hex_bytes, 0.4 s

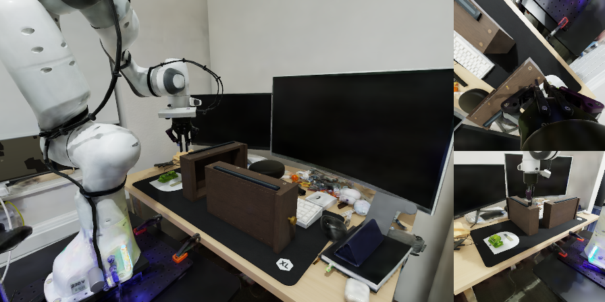R -186 264 909, 0 100 0, -100 0 2, 20. Camera 488, -1 29 96, 100 3 0

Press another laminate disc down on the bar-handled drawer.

8018067FD800800800C65
